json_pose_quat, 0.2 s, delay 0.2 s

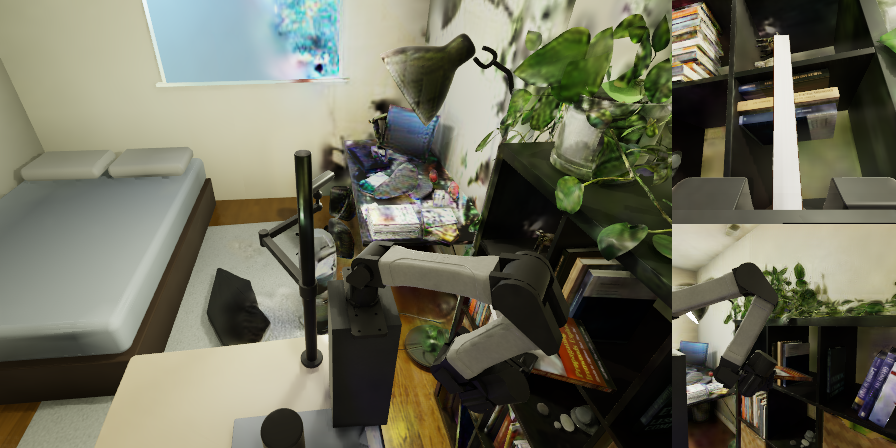R 358 -99 145, 76 64 -11, 20 -7 98, 14. Camera -106 -556 838, 7 83 -56, 100 -9 0
{"arm": {"position": [0.358, -0.099, 0.145], "rotation": [0.224, 0.375, 0.643, 0.629], "gripper": 0.014}}

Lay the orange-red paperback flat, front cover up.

{"arm": {"position": [0.419, -0.105, 0.114], "rotation": [0.237, 0.301, 0.664, 0.643], "gripper": 0.000}}
